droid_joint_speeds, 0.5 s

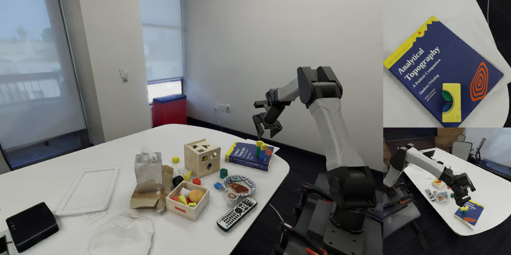R joints -50 135 107 -29 -7 -12, 363 -410 187, 44 -33 -83, -59 -81 1, 68. Camera 42 539 602, 61 -71 -36, -76 -65 -2

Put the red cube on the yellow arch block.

[0.26, -0.46, -0.65, 0.26, 0.20, 0.35, 0.22]
